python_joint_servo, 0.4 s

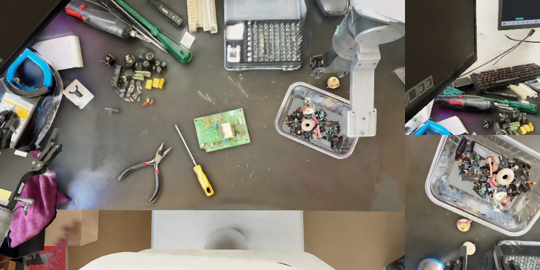R joints 99 46 -121 -101 -16 -35 60, 381 -192 91, 1 -1 -100, -2 100 -1, 34. L joints 76 26 -29 -126 -35 -17 -19, 261 332 155, 93 -24 -27, -25 -97 -1, 70. Camera 152 -4 855, 15 6 -99, 1 -100 -6
right.servo_j([1.728, 0.800, -2.112, -1.760, -0.274, -0.610, 1.049])
right.gripper.move(0.034)
left.servo_j([1.323, 0.447, -0.508, -2.199, -0.604, -0.299, -0.339])
left.gripper.move(0.070)

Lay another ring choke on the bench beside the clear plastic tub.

right.servo_j([1.727, 0.858, -2.121, -2.058, -0.287, -0.421, 1.113])
